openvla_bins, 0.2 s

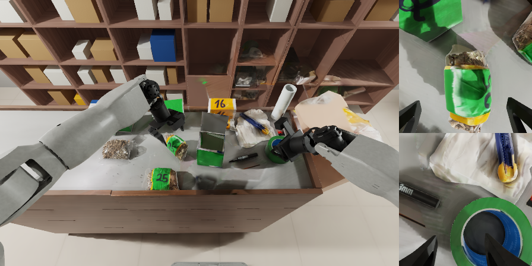R 296 56 743, -32 17 93, 77 -53 36, 49. L -101 12 766, 33 74 58, -68 61 -40, 89. Base. Camera 727, 0 -56 -83

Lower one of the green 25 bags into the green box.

128 128 128 128 128 128 143 131 156 148 124 127 132 255 128 128 128
